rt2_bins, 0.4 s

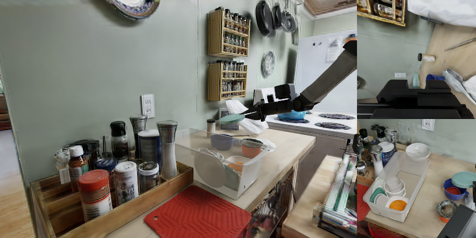R 434 8 155, 95 21 -23, -19 -20 -96, 11. Camera 23 757 312, 74 -64 -21, -65 -76 -2

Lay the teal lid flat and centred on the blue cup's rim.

0 128 119 116 129 128 128 255
